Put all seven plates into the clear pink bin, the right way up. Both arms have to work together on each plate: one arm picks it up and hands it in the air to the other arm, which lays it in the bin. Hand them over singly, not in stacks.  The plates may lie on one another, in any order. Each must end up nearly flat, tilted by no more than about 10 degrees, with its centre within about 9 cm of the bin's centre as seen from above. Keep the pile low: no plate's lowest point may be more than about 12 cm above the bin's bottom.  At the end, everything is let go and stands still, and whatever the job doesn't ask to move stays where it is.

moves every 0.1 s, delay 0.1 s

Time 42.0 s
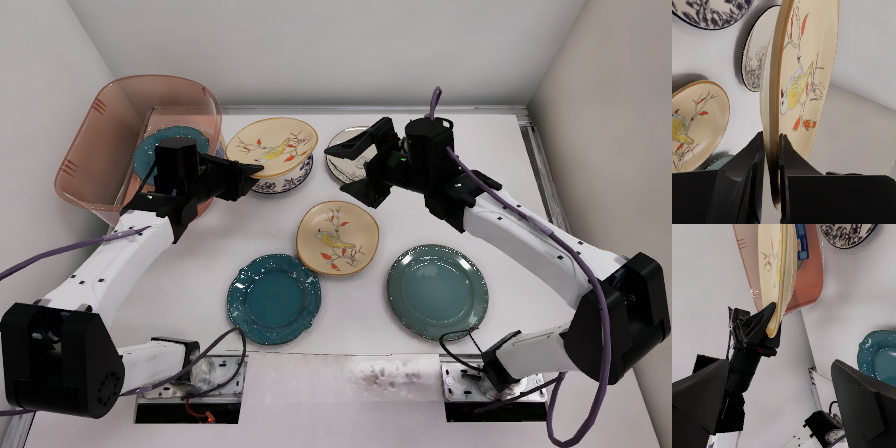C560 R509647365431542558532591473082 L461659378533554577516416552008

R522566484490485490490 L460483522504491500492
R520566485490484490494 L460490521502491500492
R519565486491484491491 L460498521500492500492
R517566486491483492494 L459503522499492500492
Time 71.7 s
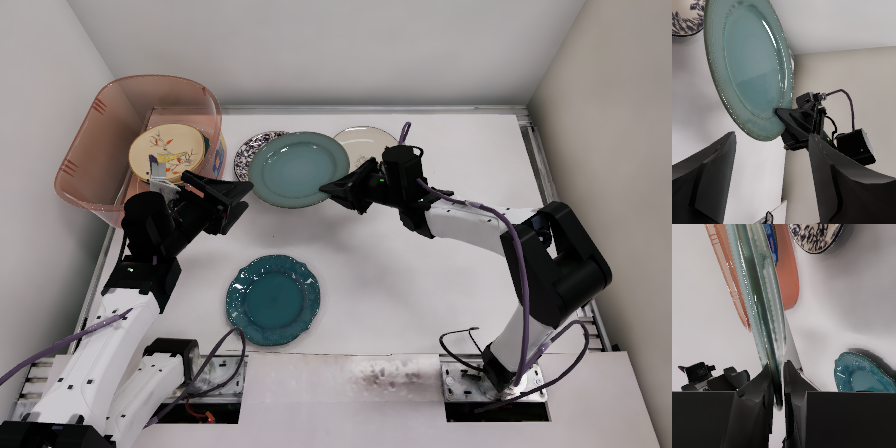C560 R498672372425541552529591470005 L461655358541527587535407512056

R483457520514501510495
R485457518514501510495
R488458516514501510495
R489459515514500510495
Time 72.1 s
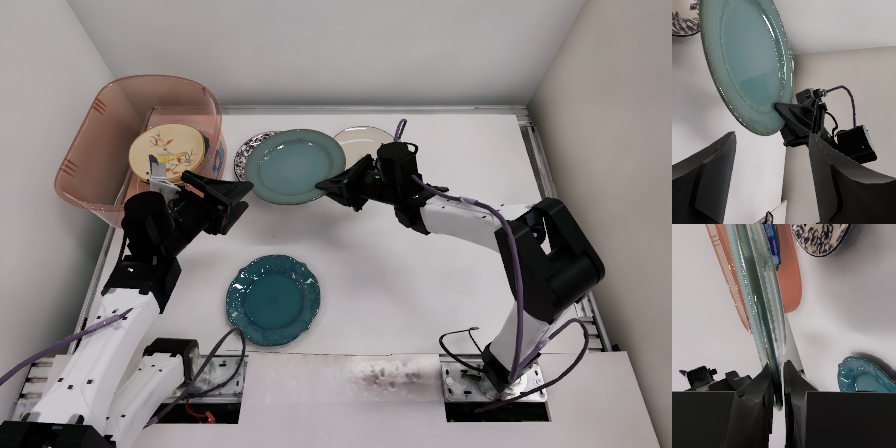C560 R496671374426541553529591470005 L461655358541527587535407512056

R489459515514500510495
R489459515514500510495
R490460514514500509495
R492464511513500509495
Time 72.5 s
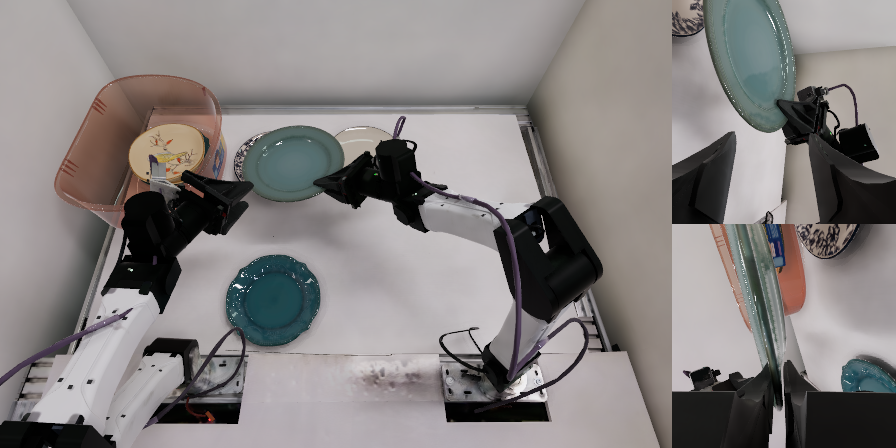C560 R496669375425539553528592471005 L461655358541527587535407512056

R494471508511500508495
R496478505509500506495
R497483504508500505495
R498486503506500504495
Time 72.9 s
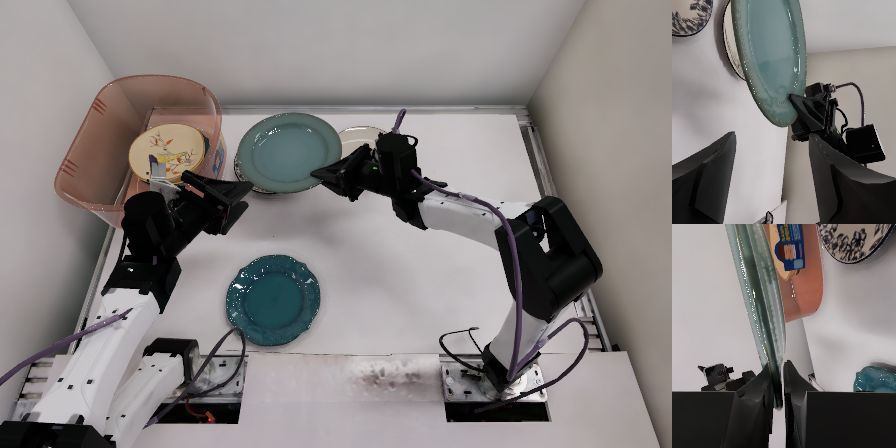C560 R494664377424533555524594477005 L461655358541527587535407512056

R498489502505500503495
R499494501503500502495
R500498500
hold
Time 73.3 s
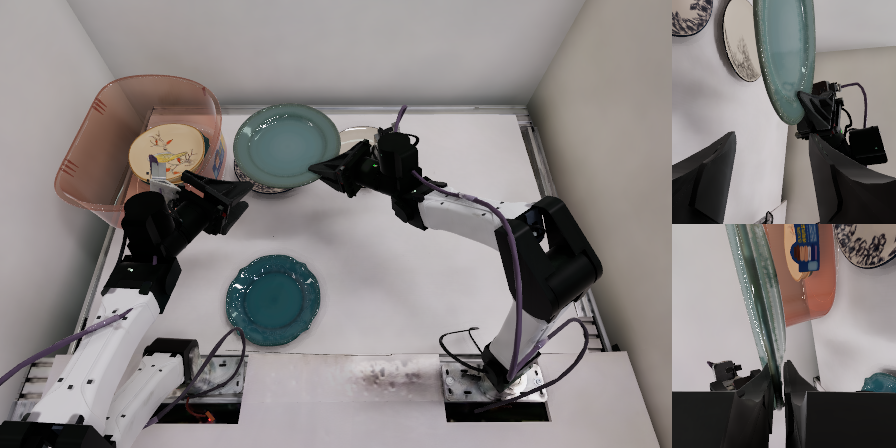C560 R493661378422528557521596482005 L461655358541527587535407512056

R501503499
R501504499
R501504499
R501504499
R501504499
R501504499
R501504499
R501503499
R501503499 L504502506499499498500
R501503499 L508504513499499496500
R501503499 L512505520499498494500
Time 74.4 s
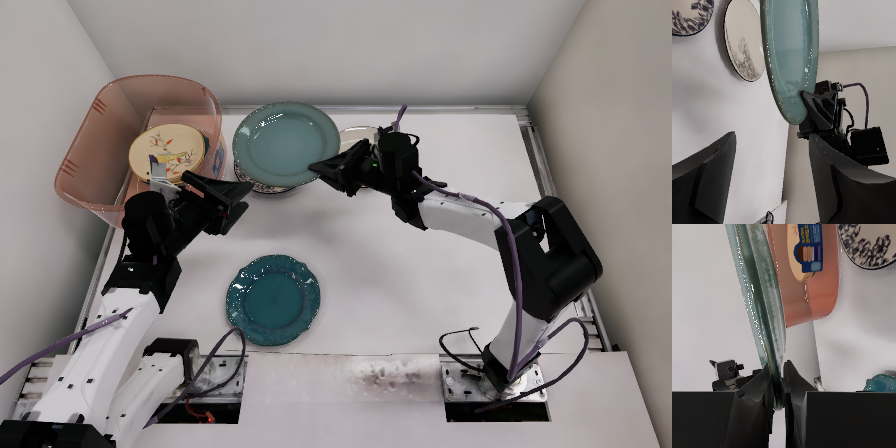C560 R493660378422527557520596482005 L461656359541529587536408514056

R501503499 L514500524502497492500
R501503499 L514496526503496490500
R501503499 L513490526504496489500
R501503499 L513485528505495488500
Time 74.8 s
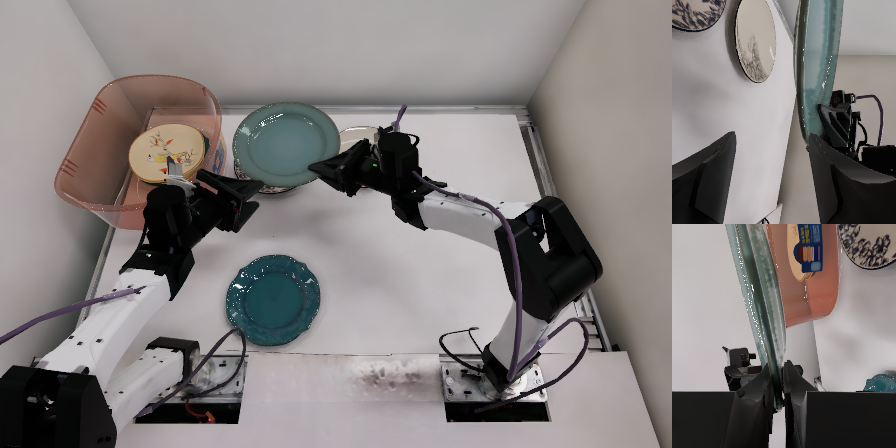C560 R493661378422527557520596482005 L465663365541533585531407521056

R501502500 L513484529504496487500
L512482528504496487500
L511478527504496487500
R499496501 L508474521506497490500
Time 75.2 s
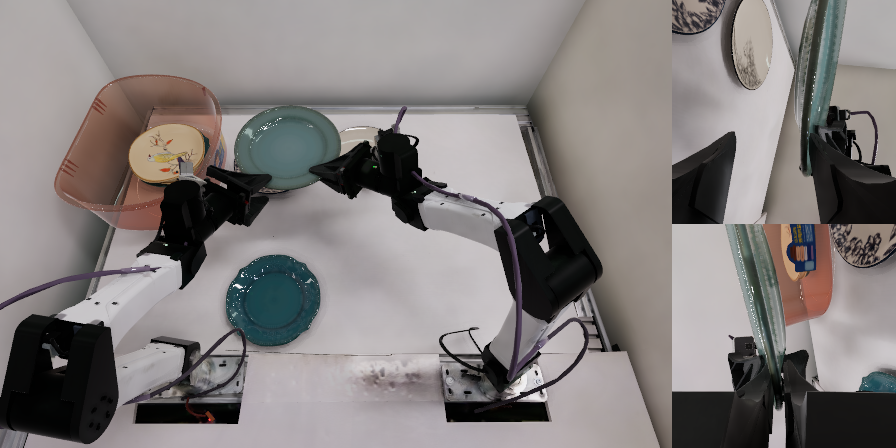C560 R494662378423529557522596480005 L468667370541533585524406525056

R499496501 L506471515507498492500
R499496501 L505470511508498494460
R499496501 L505470509508499495460
R499496501 L504473508507499496460
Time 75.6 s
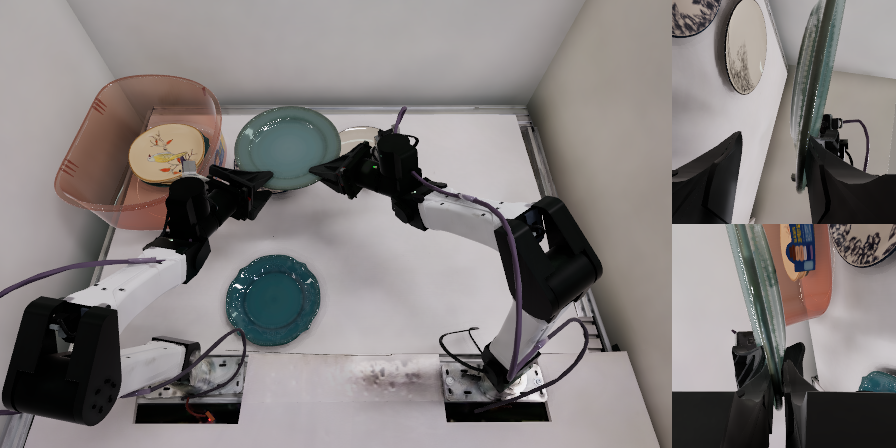C560 R494663377423530556522595480005 L469665373541530586518405525032

R499494502 L502483506504499497481
R499494502 L501486505503499498487
R499495501 L501491503502500499494
R499497500 L501493502502500500495
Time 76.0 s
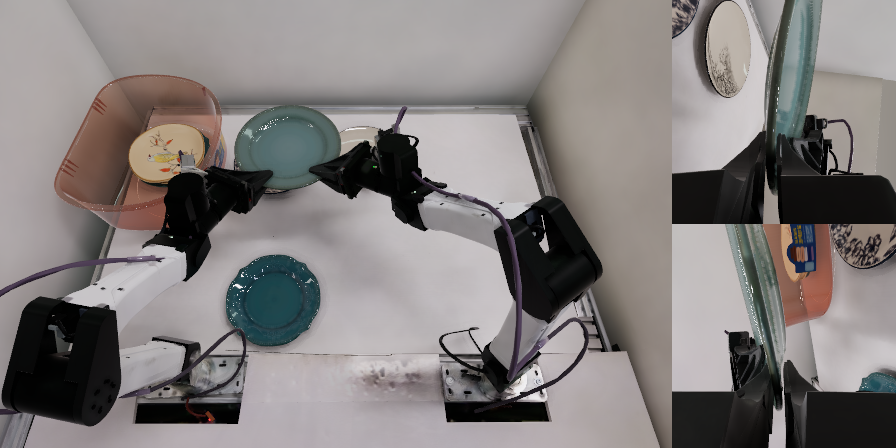C560 R494662378423529557522596481005 L470661375541526587515404522006

R499498499 L501495501502500500495
R500500499499500500540 L501493500
R500500499499500500540 L501490500503501499495
R500502499499500499540 L501484500505501499495
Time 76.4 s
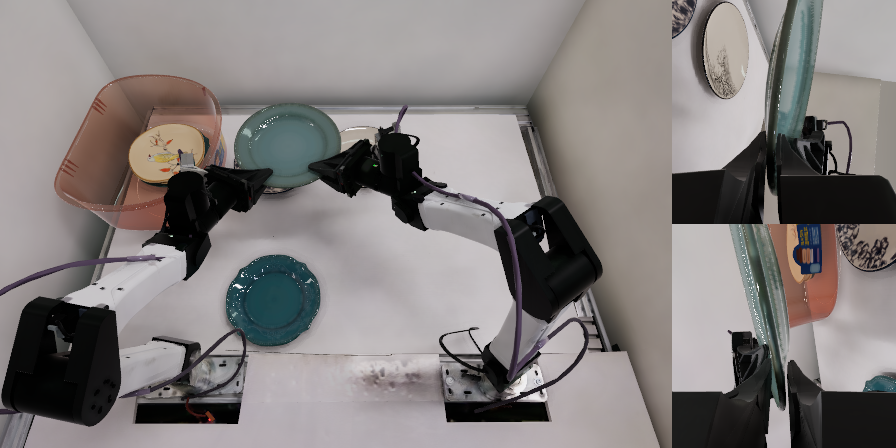C560 R493659378422524558518597485043 L469663375540529587516404525006

R502510499496500496540 L501472502510501497495
R502511499496501496537 L501471502510501497495
R503514498496501495524 L501469503512501497495
R504519497494501494500 L502465504514501497495
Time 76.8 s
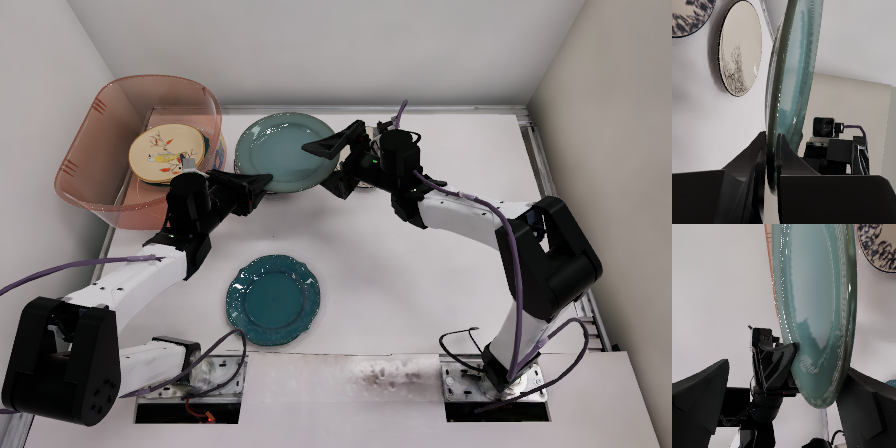C560 R492656379421521557516598486082 L469665374539532586516405528006

R504519497494501494500 L502464504514501497495
R511518491495501495500 L502464504514501497495
R518516486495501495500 L503462504514502496495
R528512479497501496500 L503462504515502496495
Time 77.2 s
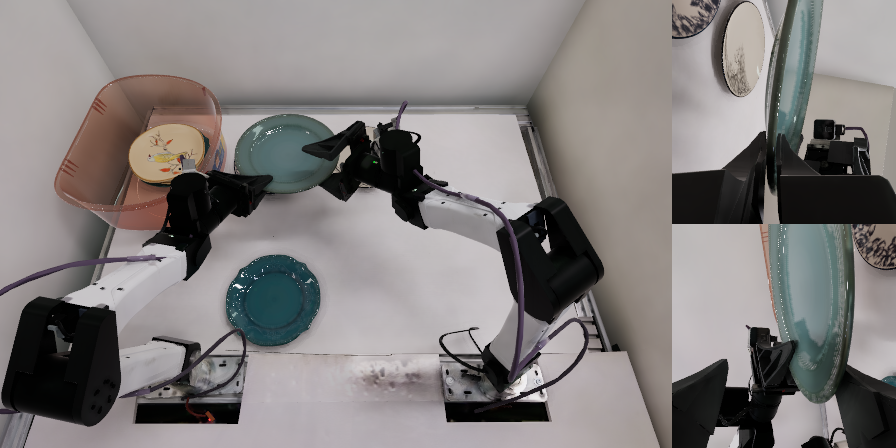C560 R493657377421523557518597484083 L469665374539533586517406529006

R534509475497500497500 L503462504515502496495
R539508475498500497500 L503463504514502496495
R540509474497500497500 L503467504513502497495
R540514476497499496500 L495473507510499497495
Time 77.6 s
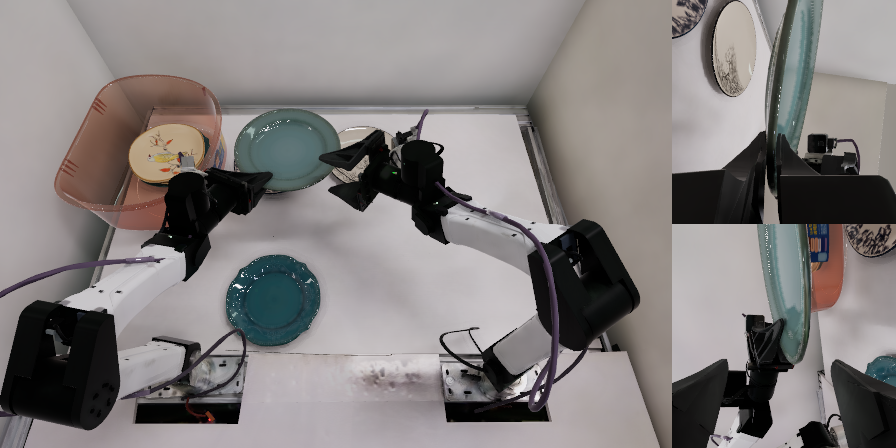C560 R503655370422523559517597485083 L469662374540528587516404524006

R539519477495498496500 L486480509506497498495
R536529493494497495494 L472487513503493499495
R532538507493497494494 L461491517500490500495
R526546518492496493490 L456495518498489500495
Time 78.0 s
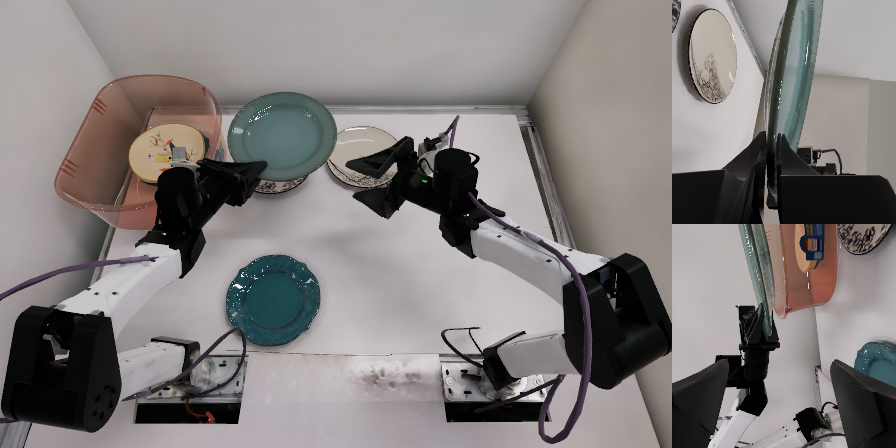C560 R517654367423523560518597486078 L464654377537521590513402517006

R523552523491495493494 L455499518496489500495
R520551525491494493491 L456505517494490500495
R519542527494494494495 L457511517492490500495
R519536527496494495491 L457517518490490499495
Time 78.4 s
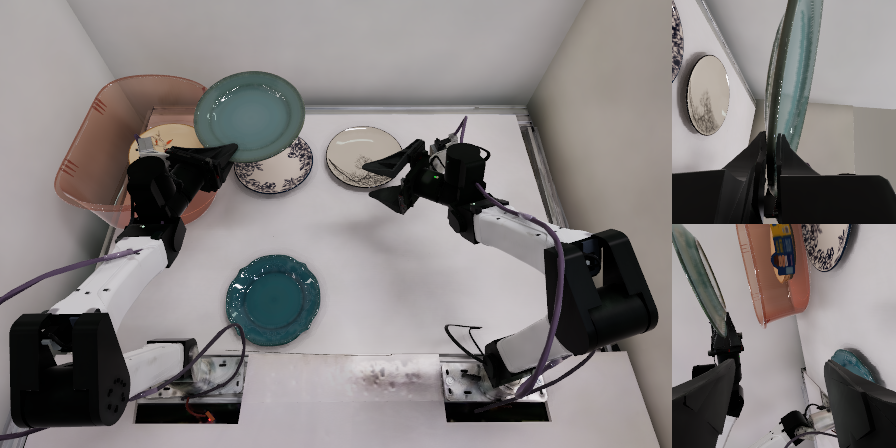C560 R524665375424531558523595479070 L451649382528517595511402515006

R519537526496494495494 L456522518489490499495
R520540526494495495491 L455524518489490499495
R521543525493495495494 L455524518489490499495
R521543525493495495491 L455522518490490499495
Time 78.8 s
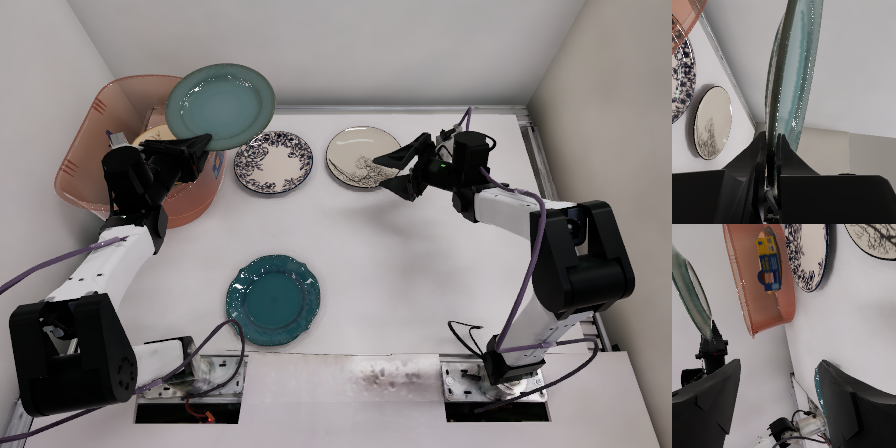C560 R530671385424534556527594480060 L437648388517520596508402519006

R522544524493495495494 L455520518490490498495
R522544524492495496491 L455520518491490498495
R522544523492495496494 L455520518491490498495
R522545522492495496491 L455521518490489498495
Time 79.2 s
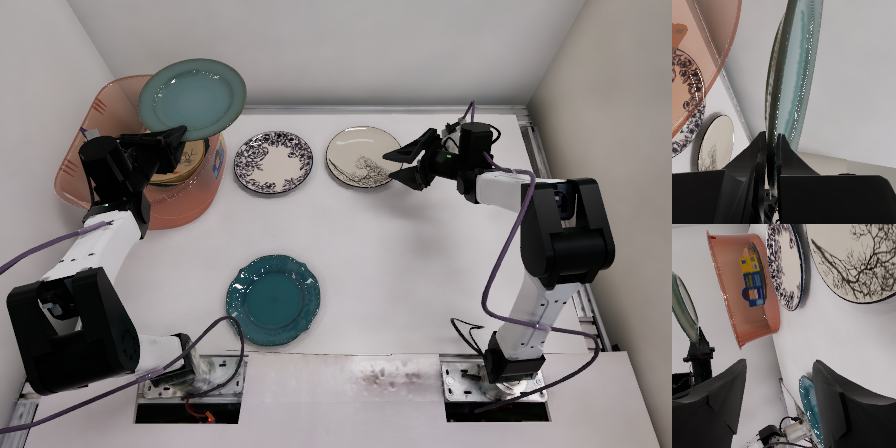C560 R538680397425538554531592478049 L422648394506523597505403523006

R522546521491495496494 L454522517490489497495
R521546519491495496491 L454526517488488497495
R521546518491495496494 L452530517487487496495
R518543513491495497493 L455540516483486496495
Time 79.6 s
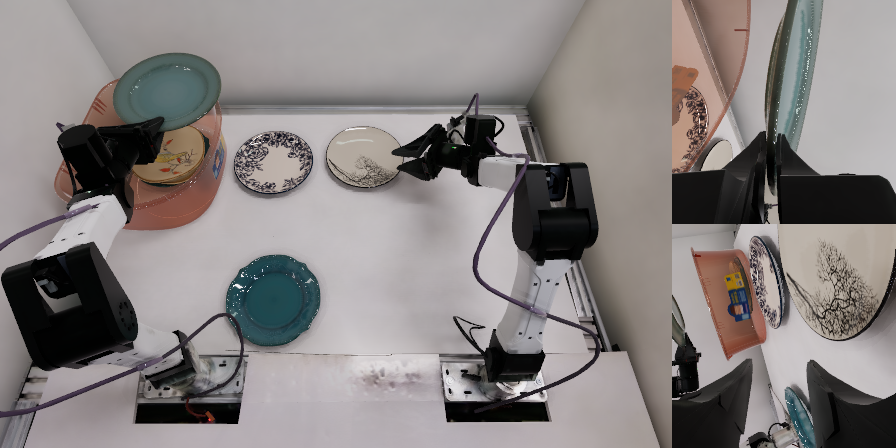C560 R544688407426542553536591478039 L409648400497526597502403526006

R515539508491496498500 L459547514480485495495
R510533500491496499500 L470546508481488495495
R505527494491497500500 L478548504480489495495
R502523491492497501500 L484548501480490495495
